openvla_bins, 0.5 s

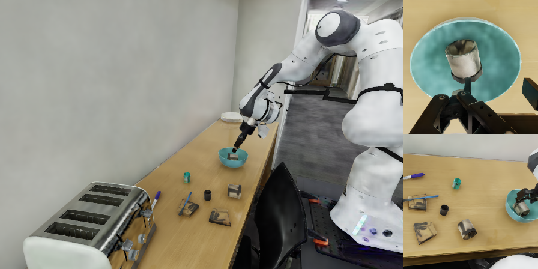R 185 79 1150, -37 83 43, -41 27 -87, 68. Camera 607, 2 -93 -37

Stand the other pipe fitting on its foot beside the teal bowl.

130 122 145 143 99 125 197
